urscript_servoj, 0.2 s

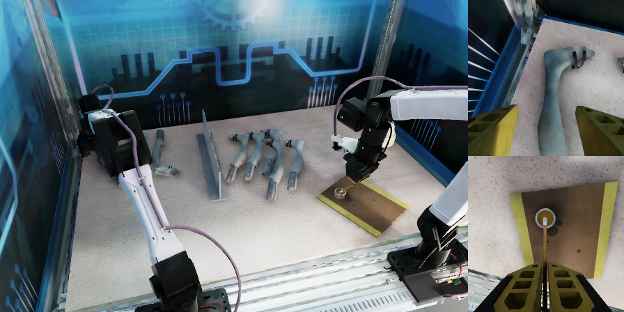R joints 22 81 56 -60 0 0, 229 -214 99, 8 3 -100, 39 -92 0, 3. L joints 17 144 122 -29 -2 1, 606 501 57, 59 23 -78, 31 -95 -4, 59. Camera -428 303 751, 77 -20 -60, -24 -97 1
servoj([0.3824, 1.4120, 0.9795, -1.0499, 0.0043, 0.0015]) # right
rq_move(248) # right
servoj([0.2991, 2.5198, 2.1318, -0.5018, -0.0374, 0.0123]) # left
rq_move(102) # left

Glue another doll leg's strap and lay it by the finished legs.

servoj([0.3823, 1.4553, 1.0024, -1.0596, 0.0051, 0.0015]) # right
rq_move(255) # right
servoj([0.2957, 2.5909, 2.1458, -0.5056, -0.0439, 0.0132]) # left
rq_move(101) # left
